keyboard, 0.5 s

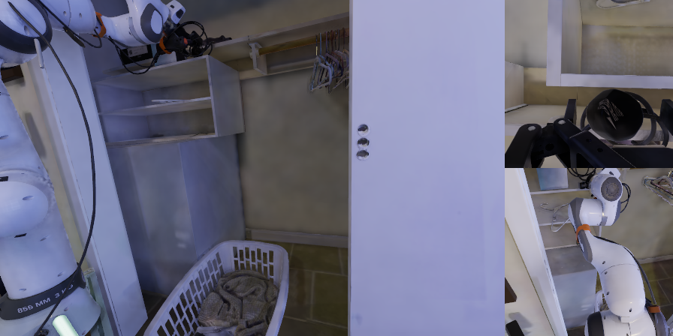R -237 -359 1043, 31 33 89, -95 1 33, 81. Camera 849, -2 21 98, 100 10 0

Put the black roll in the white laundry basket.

> x70
